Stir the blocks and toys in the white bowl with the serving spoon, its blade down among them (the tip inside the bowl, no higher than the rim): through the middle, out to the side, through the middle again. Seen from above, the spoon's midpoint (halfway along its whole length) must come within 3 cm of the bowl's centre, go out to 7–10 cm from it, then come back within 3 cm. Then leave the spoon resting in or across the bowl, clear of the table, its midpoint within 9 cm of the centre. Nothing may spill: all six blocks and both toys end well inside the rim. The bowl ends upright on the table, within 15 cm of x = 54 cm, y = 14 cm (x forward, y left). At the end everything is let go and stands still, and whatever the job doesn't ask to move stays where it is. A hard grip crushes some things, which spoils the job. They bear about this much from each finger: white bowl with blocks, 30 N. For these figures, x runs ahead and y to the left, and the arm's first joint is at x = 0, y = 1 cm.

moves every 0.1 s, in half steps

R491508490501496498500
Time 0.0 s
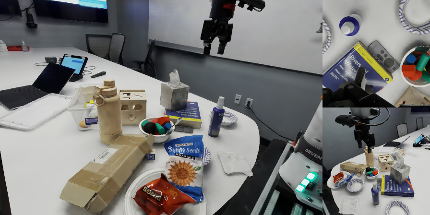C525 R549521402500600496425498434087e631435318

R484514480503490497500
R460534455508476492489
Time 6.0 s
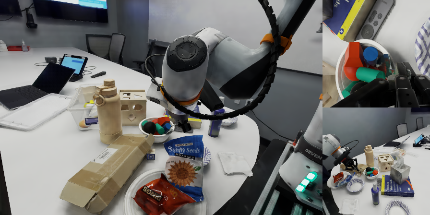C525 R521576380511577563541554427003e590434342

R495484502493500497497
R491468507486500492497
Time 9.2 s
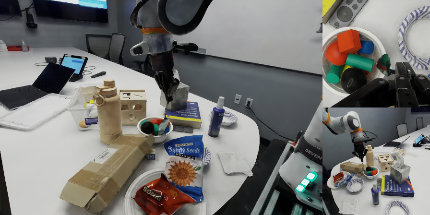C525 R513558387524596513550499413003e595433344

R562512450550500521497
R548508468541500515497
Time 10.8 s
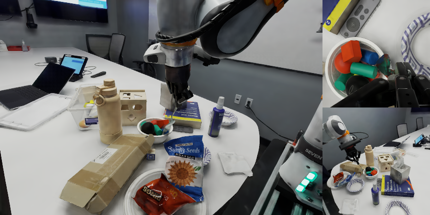C525 R520559381516593534548522415004e604431331

hold
R488498502499502497497
R481494505496504494497
R464488518488506486497
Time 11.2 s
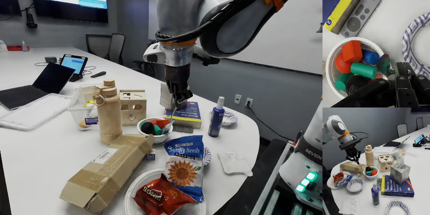C525 R519559382516593534548522415004e604431331

R451484529479510478497
R442486541469510472497
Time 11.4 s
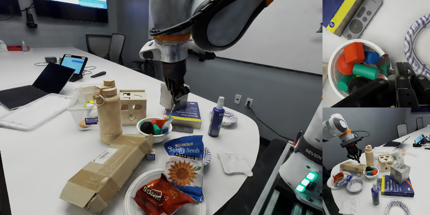C525 R517557384520593532547519414004e601432334

R435492546459510468497
R436502549451510466497
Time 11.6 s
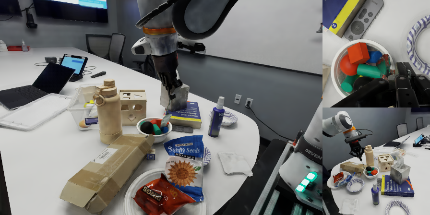C525 R513554388527593526546511412004e596433341

R439510548449510466497
R441516547447508467497
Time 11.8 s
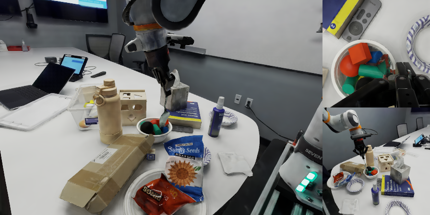C525 R510553393533593516544500410004e590435349

R442522545447508467497
R447526543446506469497
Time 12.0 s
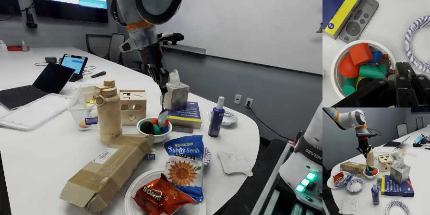C525 R507553397540591507542489410004e584440357

R450530542445506470497
R456534538446504473497
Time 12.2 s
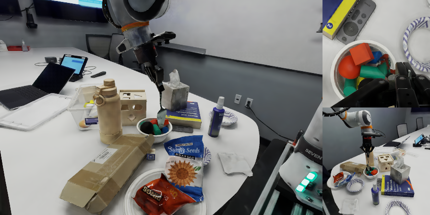C525 R504553401545589498539478411004e578445365

R460538533447504476497
R472536521453502482497
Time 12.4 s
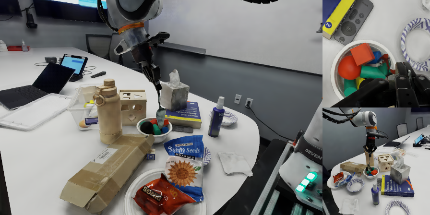C525 R502554405549586489537468413004e573451371

R480534507460502487497
R491528485473500493497
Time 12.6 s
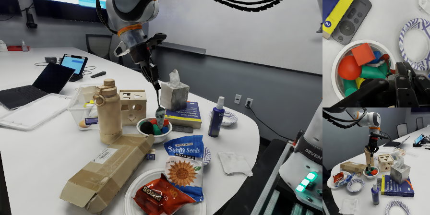C525 R502555408551585484535462415003e570455375

R499522467484498497497
R511516444496496505497
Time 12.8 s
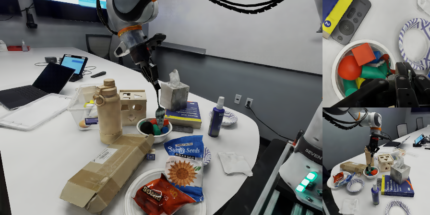C525 R502555408551584483535461415003e570455376

R519512428507496509497
R533510412517496516497
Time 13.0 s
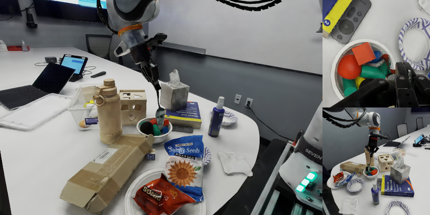C525 R502555406549586486537464414004e572452373

R542512400526496522497
R552520396530496526497
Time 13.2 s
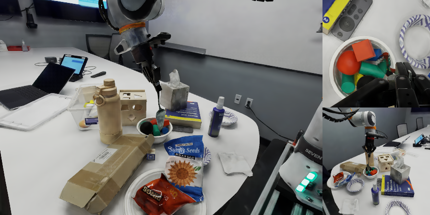C525 R503554401545589493540473412004e577446367

R562528398532496527497
R564538414531498524497
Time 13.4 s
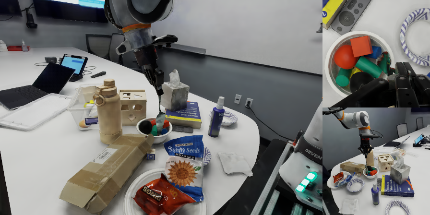C525 R505556394538592501543484411004e582441359

R565538434528498521497
R555534456525498517497
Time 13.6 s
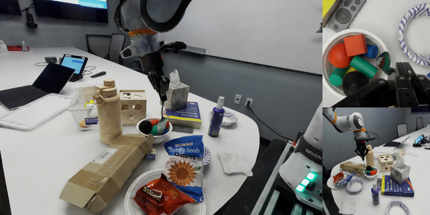C525 R508559389533594508544492411004e587437353

R545530471522498514497
R535526478520498510497
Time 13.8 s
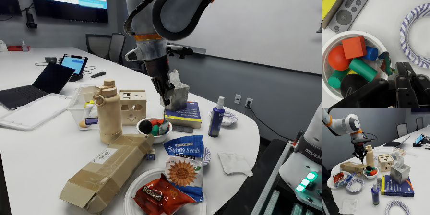C525 R511562387529595513545499410004e590435349

R527524481518498510497
R520518484512498507497
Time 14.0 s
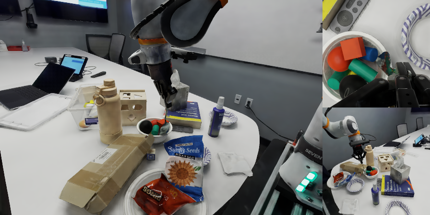C525 R512564386527595517545504411004e591435347

R514510487509500504497
R510502491506500502497
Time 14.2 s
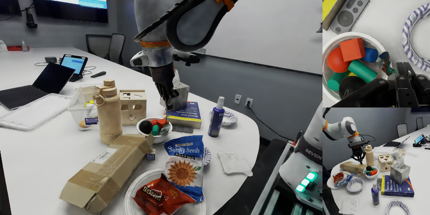C525 R513565386525595519545506411004e592434346

R508500492
R505500493
